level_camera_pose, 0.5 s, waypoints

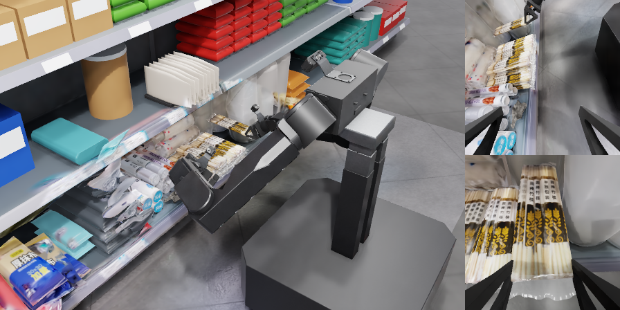R 86 1184 1920, -63 60 49, 62 -1 79, 68. L -100 1077 1462, 30 57 76, 76 34 -55, 96. Base. Camera 1325, 0 56 83, 100 0 0
R522796730437560549562499579068 L475769615530557576576534445096 B500500500

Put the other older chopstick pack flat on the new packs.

R506794708436560548559499581026 B500500499
